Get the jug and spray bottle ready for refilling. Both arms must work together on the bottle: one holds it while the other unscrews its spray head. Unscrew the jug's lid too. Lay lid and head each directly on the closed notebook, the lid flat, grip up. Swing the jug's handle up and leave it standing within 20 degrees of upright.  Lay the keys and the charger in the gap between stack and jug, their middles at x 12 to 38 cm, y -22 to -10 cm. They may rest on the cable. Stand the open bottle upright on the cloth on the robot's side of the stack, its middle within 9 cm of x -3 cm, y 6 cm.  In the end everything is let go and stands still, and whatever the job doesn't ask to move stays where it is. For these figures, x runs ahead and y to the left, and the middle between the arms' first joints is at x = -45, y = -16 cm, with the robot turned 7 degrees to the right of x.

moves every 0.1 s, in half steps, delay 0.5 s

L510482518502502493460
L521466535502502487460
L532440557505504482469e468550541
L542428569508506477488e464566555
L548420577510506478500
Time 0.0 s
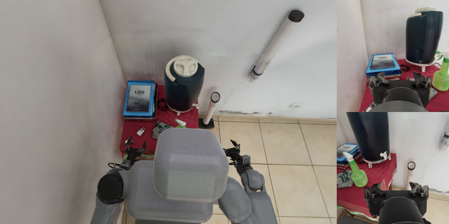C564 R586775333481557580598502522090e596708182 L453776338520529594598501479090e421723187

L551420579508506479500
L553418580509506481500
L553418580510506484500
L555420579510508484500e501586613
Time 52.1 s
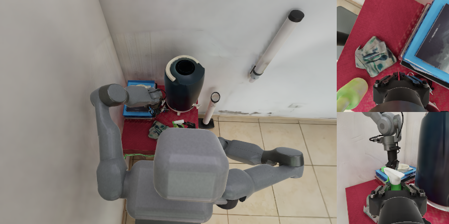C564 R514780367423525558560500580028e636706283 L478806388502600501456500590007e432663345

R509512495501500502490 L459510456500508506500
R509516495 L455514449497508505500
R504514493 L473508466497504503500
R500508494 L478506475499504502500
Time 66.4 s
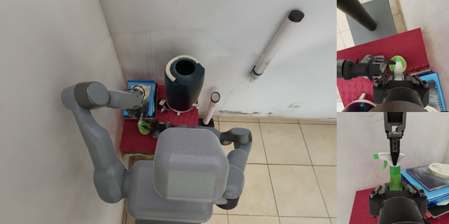C564 R451796371414531540542500591034e597734316 L454779368501600500402501519026e427630325

R496498493 L498476499
L499466502
L498466501
L498472501e476494484
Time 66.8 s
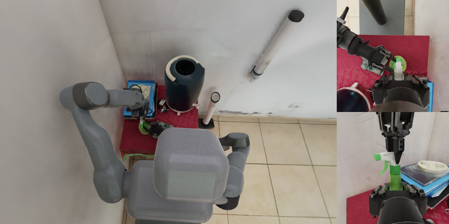C564 R452796371424531557560500580034e596739313 L455778368501600500400501493026e425629324

L500478500e475498487
L504482499
L502484499
L500486500
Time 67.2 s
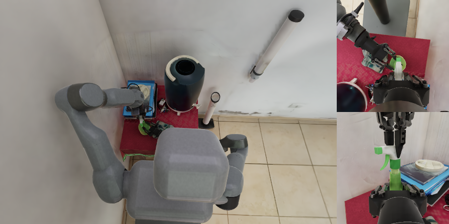C564 R452796371424531557560501580034e595741312 L454772368501600500400501492026e422628321

L500486500
L500486500
L500486500e485500492
L501490498e486502494
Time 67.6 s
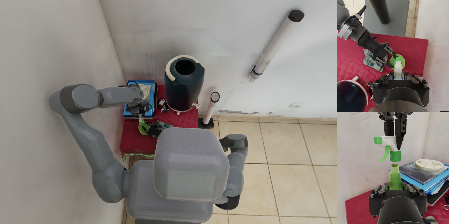C564 R452796371424531557560501580034e595741312 L454769368501600500400501492026e420626319

L504494499
hold
hold
hold
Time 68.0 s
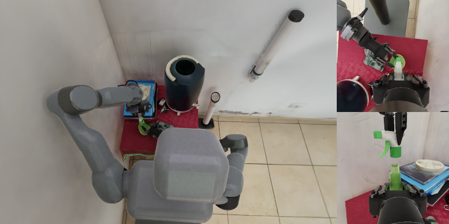C564 R452796371424531557560501580034e595741312 L454767368500600500400500492026e420625318

R500500500500500500532 L494502514502492501490
R500500500500500500532 L488506529502482501490
R500502500500500500527 L479510542502474501490
R500504500500500500509 L476512551502468501490
R515500489 L477514555502464501490
R529494479 L478516553502464501490
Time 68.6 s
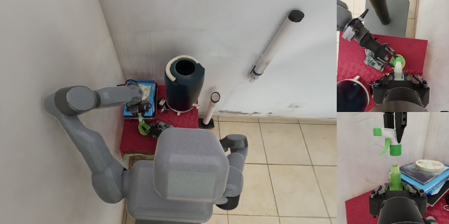C564 R452796371424531557560501580037e595741312 L454766369501600501401501490026e419626318

R546488467 L482518545501466502490e497530526
R557484460 L484518538500468500490e495530525
R547490469 L494512527499478498490
R548490471 L489514524500474500490
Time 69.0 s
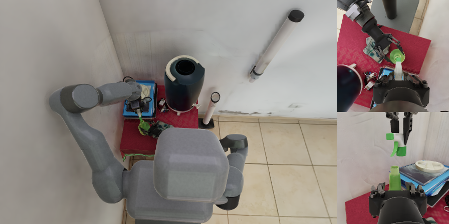C564 R453794369423530557560501580064e598739311 L450768379500600502406501465026e420629322

R552482465 L486522529500466500490
R550486466 L486526529498464501490
R544492472 L486524529498464501490
R525498486 L486522529500464500490e489536520
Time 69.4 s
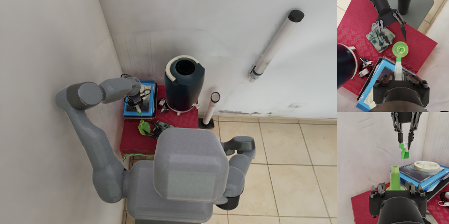C564 R461791363423531557560501580064e605737307 L448771385500600502415501448026e421634326

R511502495 L486522529500464500490e487538519
L490524528499464498490
L489522533500464500490
R502504499 L485522534500462500490
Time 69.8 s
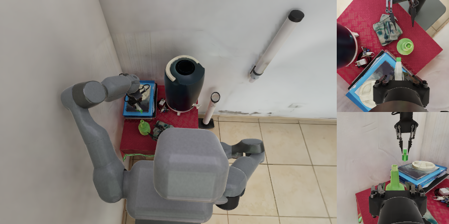C564 R469788357423530557560500580064e612733303 L446775390500600501431501427026e421639330

R502504499 L486522536500462500490
L485524534500464500490
L485526534500464500490
L488528529500464500490
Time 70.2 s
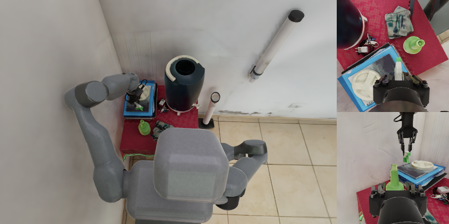C564 R470787357424531557560501580064e614732302 L443780396500600501453501412026e421645334

L490528524501464502490
L494528514501468502490
L497530511500470500490e490536509
L498530507500478500490e488534508
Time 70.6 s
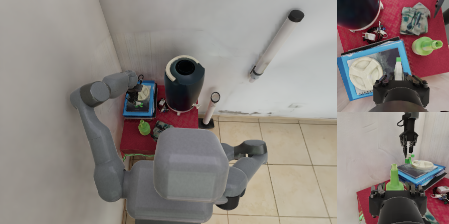C564 R471788356424531557560501580064e614732302 L441784402501600500480500402026e421652338

L499526502499486498490
L501522502500490500490
L496518501500492500490
L500514500
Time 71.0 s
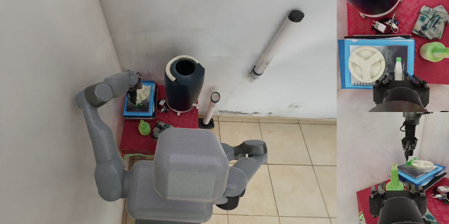C564 R471788356424531557560501580064e614732302 L439791406500600501506501400026e421659340

L498512501500496500490
L498514501
L500516500
L500514500
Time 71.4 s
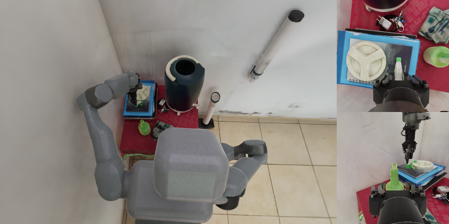C564 R471788356424531557560501580064e614732302 L439795406500600500512500401026e420663341

L500508500
hold
hold
hold
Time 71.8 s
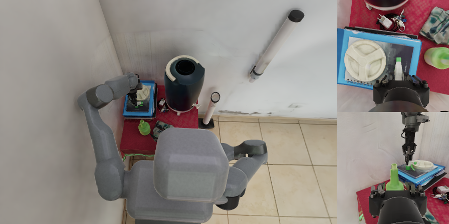C564 R471788356424531557560501580064e614732302 L439797406500600500514500401026e420665342

hold
hold
L502500499500500500515
L502500499500500500515
L500500500500500500513
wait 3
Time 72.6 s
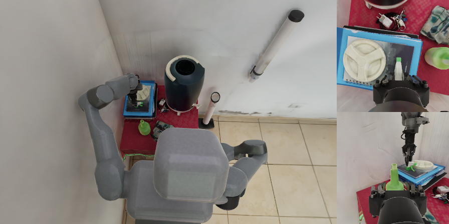C564 R471788356424531557560501580064e614732302 L439798406500600500514500401032e420666342

hold
L500478500503500503500
L500458500508502506500
L502446506517510509500
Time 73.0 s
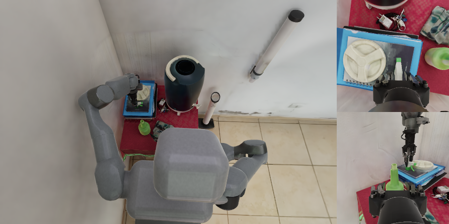C564 R471788356424531557560501580064e614732302 L439797406500600501514501401040e420663341

L501450502523514514500
L512456498527514515500
L519458501529514514500
L526458503531514512500e515446479
L533456507535512510500e524448482
L531456507534512509500
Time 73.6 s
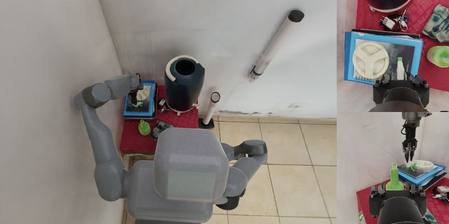C564 R471788356424531557560501580064e614732302 L439788408494599513509513401040e419656339

L533458505531514507500
L531458507533516505500e517468487
L534460509532520503500e524468489
L525462505530520503500
